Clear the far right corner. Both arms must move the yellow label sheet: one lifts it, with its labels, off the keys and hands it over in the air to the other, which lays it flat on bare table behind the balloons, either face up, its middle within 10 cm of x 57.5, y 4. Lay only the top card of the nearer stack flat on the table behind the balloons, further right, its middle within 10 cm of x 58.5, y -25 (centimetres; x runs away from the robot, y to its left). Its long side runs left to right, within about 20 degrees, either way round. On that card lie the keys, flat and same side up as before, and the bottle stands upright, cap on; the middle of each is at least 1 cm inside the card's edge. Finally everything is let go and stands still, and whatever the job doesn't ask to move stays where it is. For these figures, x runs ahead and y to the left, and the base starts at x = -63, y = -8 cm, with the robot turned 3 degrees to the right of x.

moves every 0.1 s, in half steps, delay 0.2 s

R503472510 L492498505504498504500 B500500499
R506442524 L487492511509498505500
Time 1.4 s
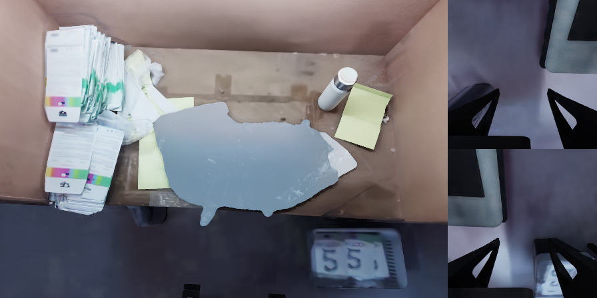C576 R546821152496600499506501600089e600733097 L459819162499600500493500400090e401731114

R506444524 L487494509508500503500
R502442522e490454497 L487492511509498505500
R502436520e485446495 L483490512511498507500e508474497
R509422533504502496500 L483490514511498507500e510470497
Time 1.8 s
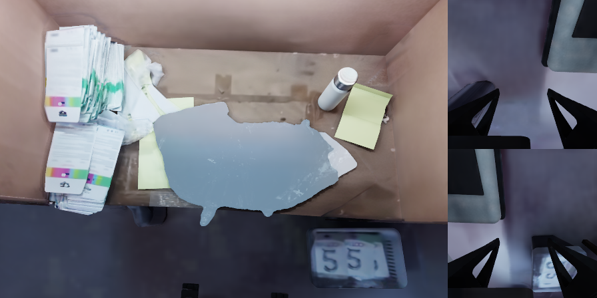C576 R547813155496600499506501600089e600729096 L457819163496600503494503400090e401731114

R505442530506500497500 L490486517508500503500
R502448522 L492486519510500503500
R504438522500500498500 L485490515511498505500
R509426529e483454494 L483490516513498507500
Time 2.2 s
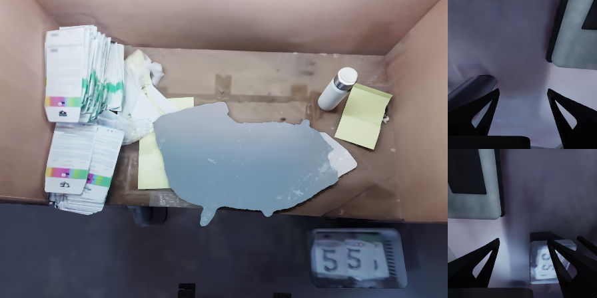C576 R548801158497600499506501600089e598720094 L454818165492599509495508400090e402727113

R506442525e483458494 L485492511509498505500e508480499
R502444522 L485492511509498505500e510478499
R500438520 L484486520511498507500
R505428528502502500500 L488486519513500507500
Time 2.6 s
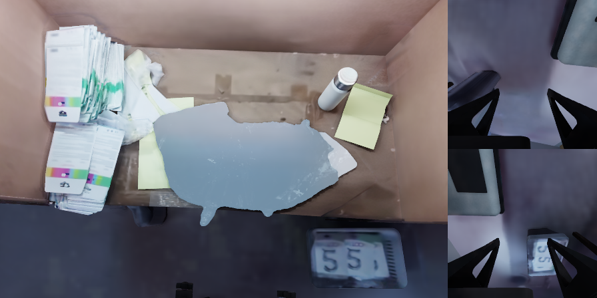C576 R550789162498600500507500600089e596714092 L450818166488598514497514401090e402725112

R503442526 L491492511508500503500
R500448520 L487492509508498503500
R500438520 L485490513511498505500
R503426528e480470502 L479490514511498509500e508484499
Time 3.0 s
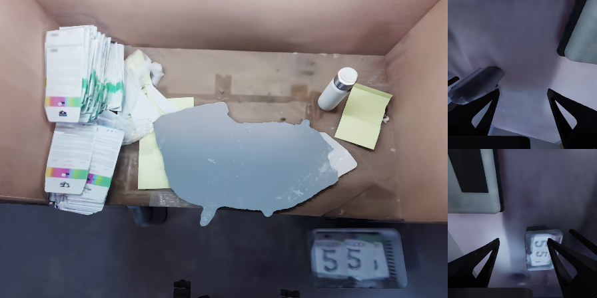C576 R551778166498600500509501600089e595710092 L448816169485597520497519402090e403724112

R500442522e480472502 L485494508507498505500e508484501
R500444520502500496500 L487488515509498505500
R498438520 L490486519513500505500
R501428528 L484488518513498507500
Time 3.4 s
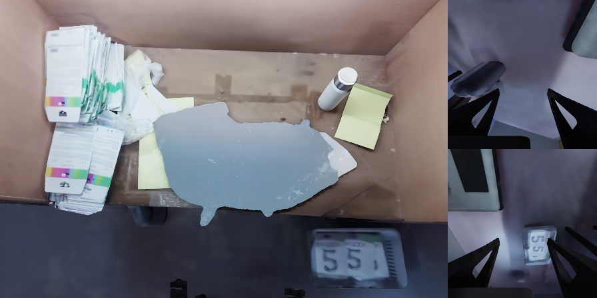C576 R552766170498600500509500600089e592706091 L444816170480595524498524403090e404722112

R500440524506498497500 L485492511509498505500
R502444522e478474500 L485494508507498505500
R502438522e472470503 L481492512509498507500
R503422526 L479492514511498507500
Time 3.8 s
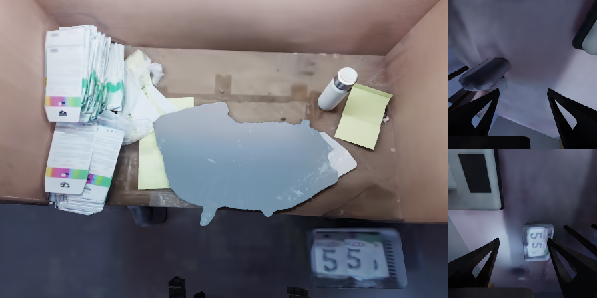C576 R553755174498600499509501600089e590703093 L442814173477593530498530405090e404722112

R494442519 L485494511509498505500e508490503
R498446518 L485494510509498505500e508488503
R500438522e458464504 L485488513509498507500
R505424530502502498500e436444498 L486486519511498507500
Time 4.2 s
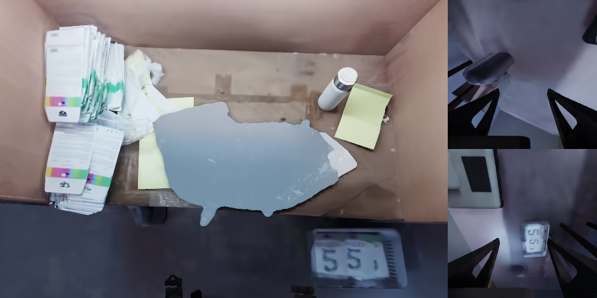C576 R554744177498600499509502600089e586699094 L437813175472590534499535406090e404721112

R494434521506500497500 L489490513509498505500
R488434519506496495500 L485490513511498505500
R492434517 L481488516513498507500
R500432518 L481492514511498507500
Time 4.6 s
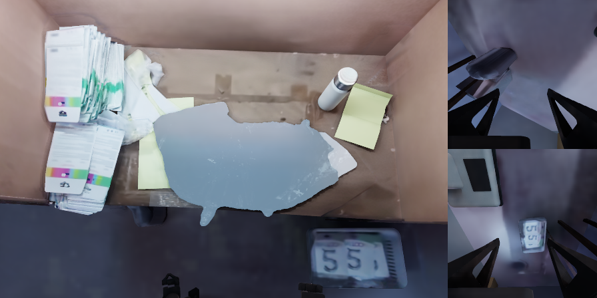C576 R556732182498600499511501599089e577692094 L435811178468587539499541409090e405721112

R487420513506498495500 L475490516513498509500
R483422510504498496500 L470488521515496511500
R485424510504498496500 L466488521517494510500
R479414510507496493500 L466486521517494510500
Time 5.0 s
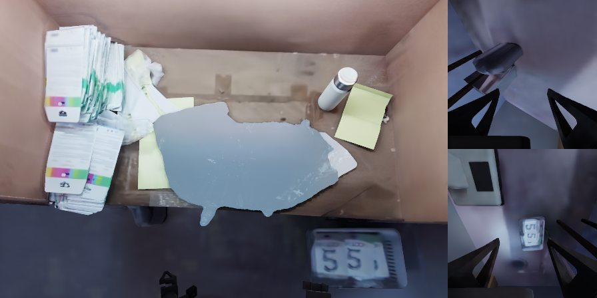C576 R558722184497600497511503599089e561683094 L431810181463581545497548412090e405721113

R478414506504494496500 L468484517515496511500e503484526
R492420505 L471482517515496511500e505482526
R497420506 L476478520515496511500
R492424505504500496500 L475482516513496509500
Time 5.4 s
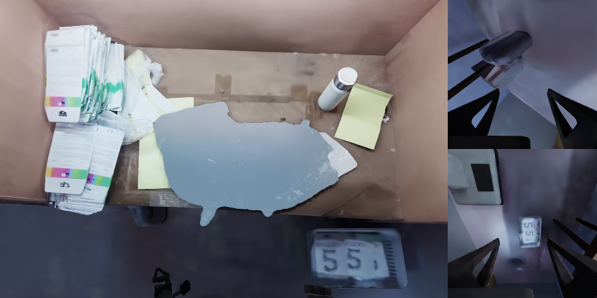C576 R556710185498600500510500600089e547675096 L422808185455571554496559419090e404722115

R488442503498498496500 L487486507507498505500
R494442503 L484486506507496505500
R496434504 L479482514513496507500
R498424504 L471480517515496511500
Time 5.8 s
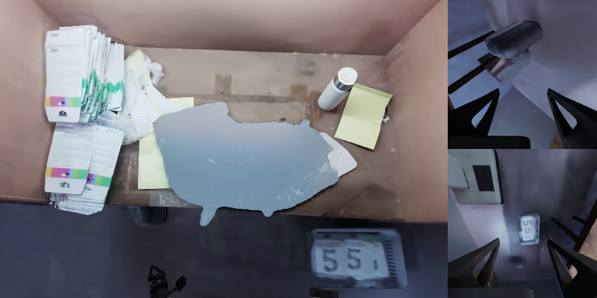C576 R556700186499600501510499599089e544666097 L418806189450564558494565424090e404722119

R496424504504500498500 L471484511513496511500
R496446502498500498500 L486488505507498505500e497508492
R496446504 L487484511509498505500e499512488
R494436505 L478488506509494507500
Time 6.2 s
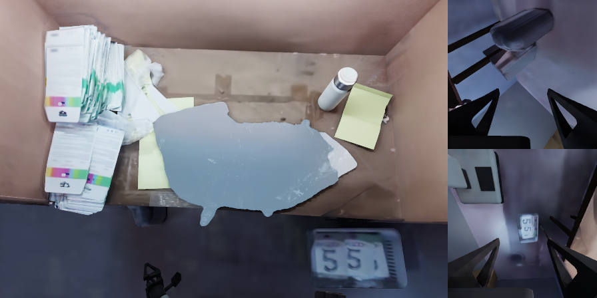C576 R556689187499600501510499599089e543656098 L412804193444554563492572431090e404724120

R496430504e504436502 L473488507511494511460
R498426504502500498500e502434500 L473480517515496511460
R500448502496500498500 L489482511511500505460
R506448501 L491486509508500503465e514506481
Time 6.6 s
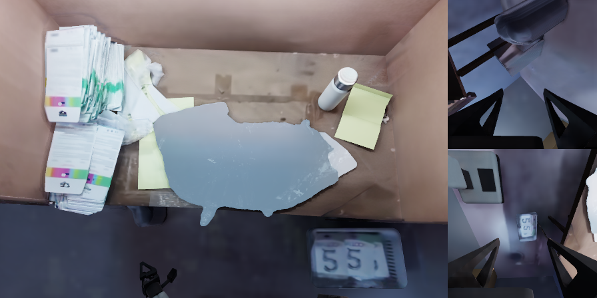C576 R554679188499600502509498600089e542647098 L406802195438545565489577437065e405727119

R504440504 L485484515513498505481e520514478
R500428504 L475488514513494507494
R496424504504498498500e500436500 L477490510513496509500
R496446502498498498500e507436505 L497490510508500503500
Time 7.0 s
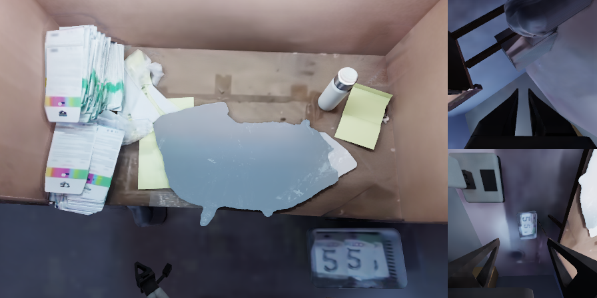C576 R556670188499600501510499599089e543637099 L401799199434534567486582444018e408730116

R498446502 L495474511508502501500e524490478
R508442503 L485458513512502501500e517486470
R506430503 L472440499509506493500
R504426504502502498500 L473422491507512487500
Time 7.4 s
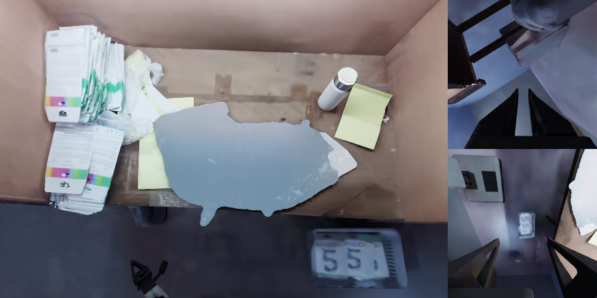C576 R555660189499600501508499600089e543627099 L397796202432525569482585451018e413730114

R496448502496500498500 L480434496505508493500
R494446503 L470426497507508493500e478440460
R496438504e506436503 L480410498509512485500e465428447
R496428504e504436502 L473400489506516483500
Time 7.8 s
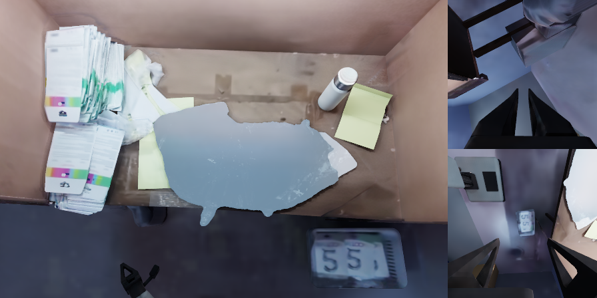C576 R556650190499600502510499599089e543618100 L391785201437526573485589456018e408720108

R500428504502500498500 L460400486505514485500
R506450501496502498500 L475434490503510494500
R498446502 L483430496505510493500e490440463
R500440504 L483416492507512485500e481430452
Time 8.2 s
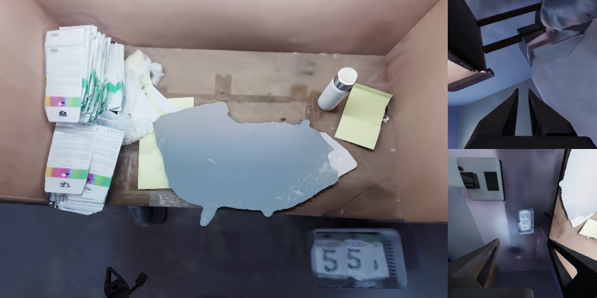C576 R556640190500600502510498600089e543608101 L385768200446527580490592462018e401705099

R498428504 L475400488507516485500
R496424504504498498500e500436500 L469402487507516485500
R496446502496498498500 L485434493505512491500e499444466
R498458502 L495456486499510494500
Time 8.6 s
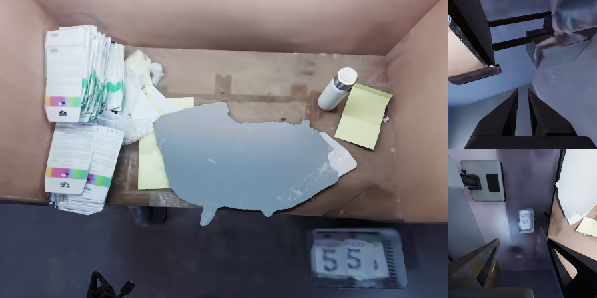C576 R556631191499600502510498599089e543598102 L379752199455527585496595468018e397692092

R506468501 L494458482499510486500
R502468500e514456501 L481432492503510490500e495452464
R500476502e516474496 L483414508506514495500e496472454
R506488499 L496436500501518492500
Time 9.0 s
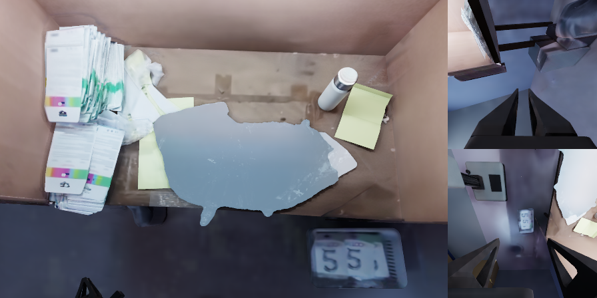C576 R555624192499600500508500600089e543590103 L375742197462527588501596471018e395682085

R510502497 L501460490495518488500
R504502498 L497458492495516490500
L496446500499516492500e522526460
Re512494497 L496450502499516494500e523530470
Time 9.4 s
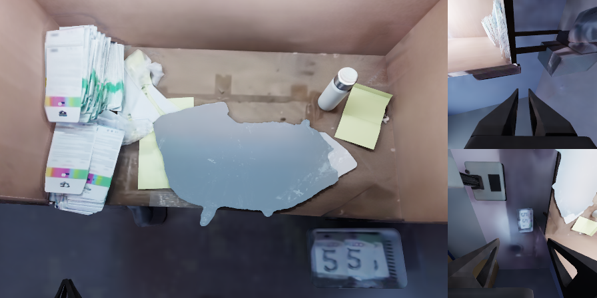C576 R556621192499600501509499600089e545587102 L372725199473525593501597474018e395679077

Re514494497 L490450505502510496500
Re516494496 L492466505
Re516494496 L501470508502508498500e516520496
Re518494496 L503472506500510498500e520526498
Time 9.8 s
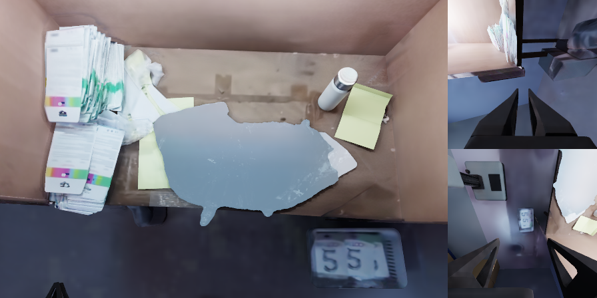C576 R556622192499600500510500600089e545587102 L371716199482526595503596474018e399683071

Re520494496 L495464507
Re520494496 L499472506502504498500
Re520494496 L503474506502506500500
Re522494496 L500480504e516520504
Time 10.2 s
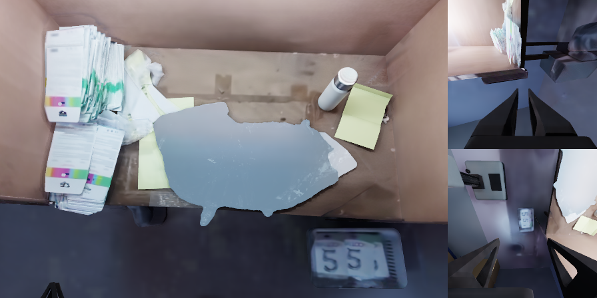C576 R556622192500600500510500600089e545587102 L370712200486527595503596473018e401687071

Re522494496 L500484504500504498500e520526504
Re522494496 L500480504
Re522494496 L502486504500504498500
Re522494496 L505486506
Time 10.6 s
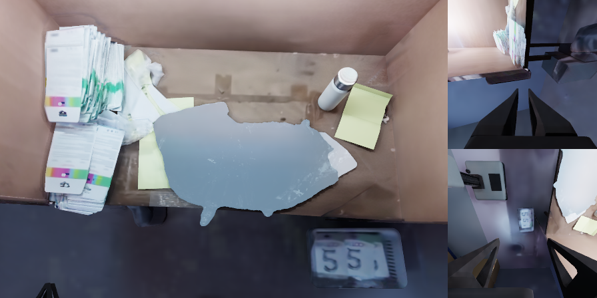C576 R556622192500600500510500600089e545587103 L370709200488526596502597474018e403689071

Re522494496 L500486504e509508505
Re522494496 L502486504e511510505
Re522494496 L502490502
Re522494496 L504496502
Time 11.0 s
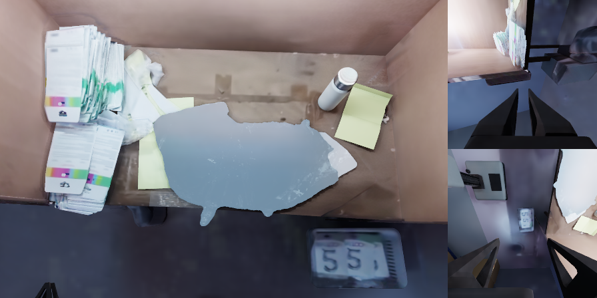C576 R556622192500600500510500600089e545587103 L370708200490527596503596473018e403690072

Re522494496 L506494503
Re522494496 L506494503
Re522494496 L504496502
Re522494496
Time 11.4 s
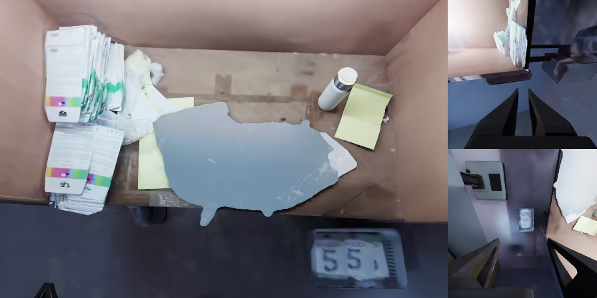C576 R556622192500600500510500600089e545587103 L370707200490527596503596474018e404691072

Re522494496
Re522494496
B505501500
B510502501
B514503501
B517503502
B518504502
B518504502
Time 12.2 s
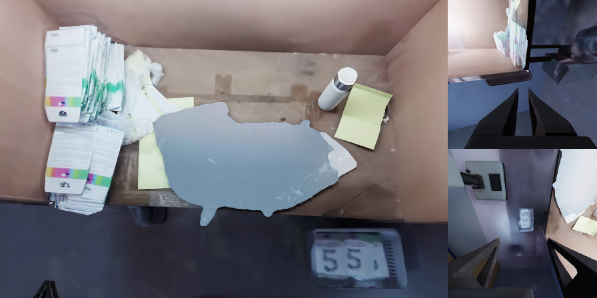C576 R556622194500600500510500600089e545587105 L370707203490527596503596473018e404691074

B519505501
B519505501
B519505501
B518505502
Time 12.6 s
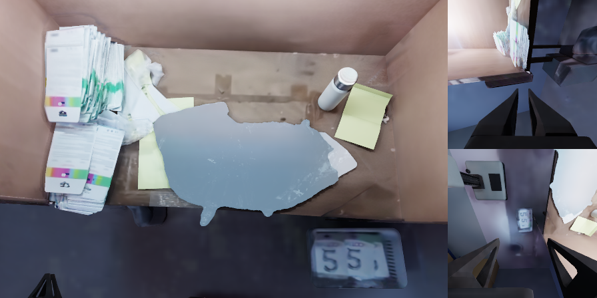C576 R556622199500600500509500600089e545587109 L369707207490527596503596473018e403691078

B518505502
B518505502
B518505502
B519504501
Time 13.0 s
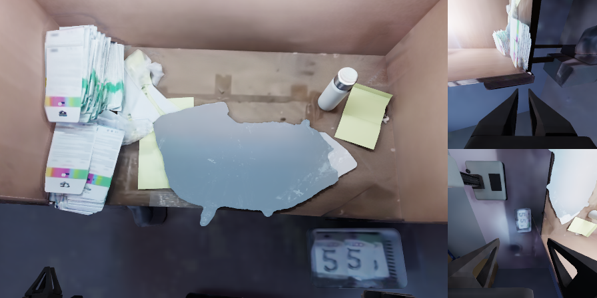C576 R555622204500600500509500600089e544587114 L368707212490527596503596473018e403691083

B519504502
B519504502
B518505502
B518505501
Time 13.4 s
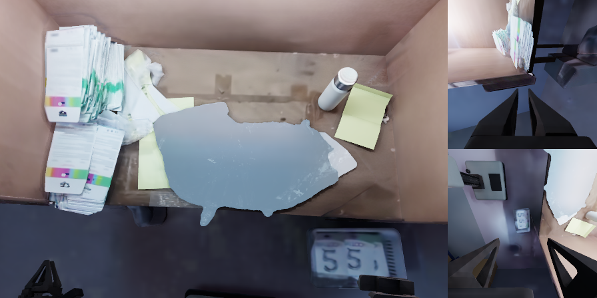C576 R554622209500600500509500600089e543587119 L367707216489527596503596473018e402691088

B518505501
B518505502
B519505502
B519505502
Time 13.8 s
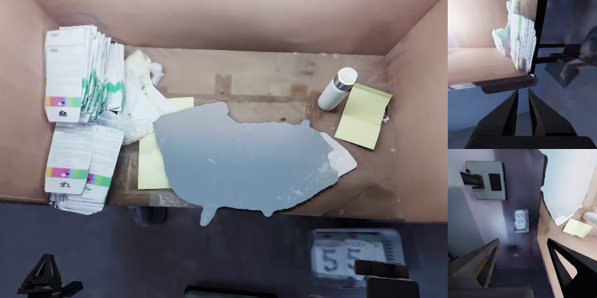C576 R553622214500600500508500600089e543587124 L366707220489527596503596473018e402691092

B519505502
B519505502
B518504502
B518504502
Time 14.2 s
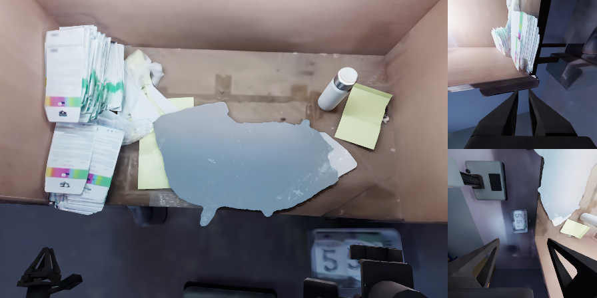C576 R552622219500600500508500600089e542587130 L365707225489527596503596473018e401691097

B518504501
B518505501
B518505502
B519505502
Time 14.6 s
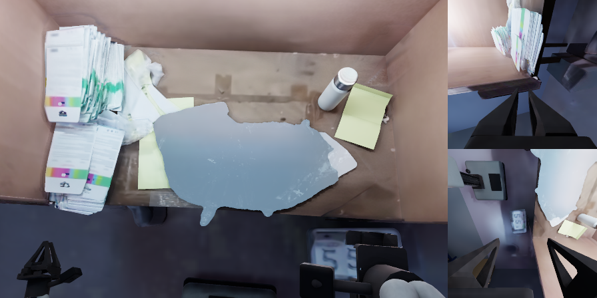C576 R551622224500600500508500600089e541587135 L364707229488527596503596473018e401691101

B519505502
B519505502
B518505501
B518505501
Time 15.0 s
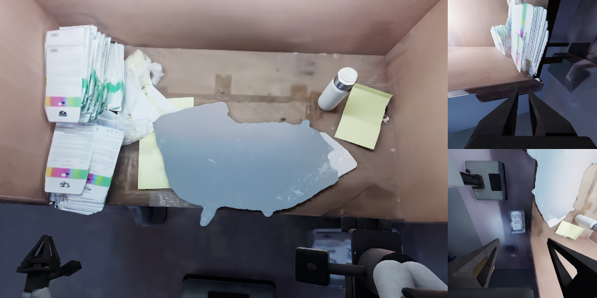C576 R550622229500600500507500600089e541587140 L363707234488527596504596473018e400691106

B518505502
B518504502
B519504502
B519504502
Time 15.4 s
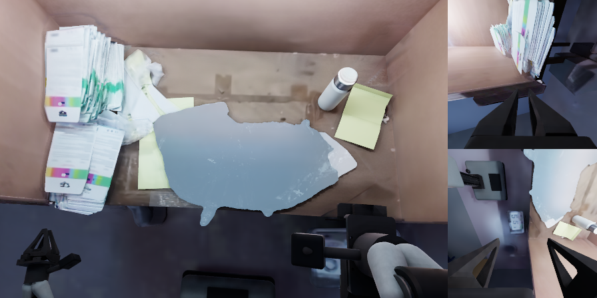C576 R549622234500600500507500600089e540587144 L362707238488527596504596474018e399691110

B519505501
B519505501
B518505502
B518505502
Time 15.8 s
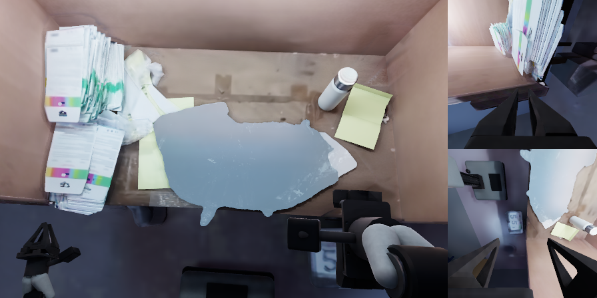C576 R548622239500600500507500600089e539587150 L361707242487527596504596474018e399691115

B518505502
B518505502
B519505501
B519505501
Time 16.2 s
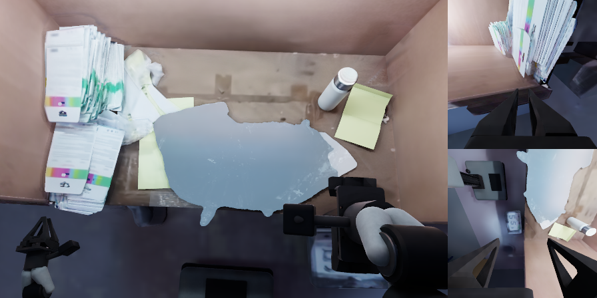C576 R547622244500600500506500600089e538587155 L360707247487527595504596474018e398691119

B514504501
B509503501
hold
hold
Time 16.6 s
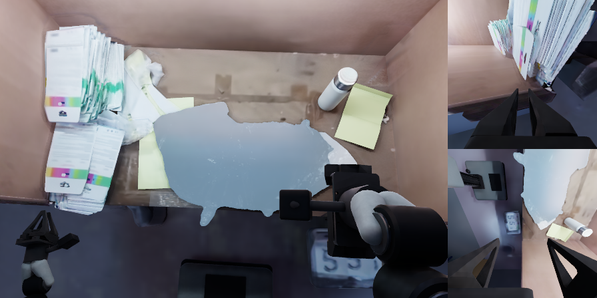C576 R546622249500600500506500600089e538587159 L359707251487527595504596474018e398691124

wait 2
L495510516506504500500
L490522531512506501500
L484528539512506501500
L486518541514506501500
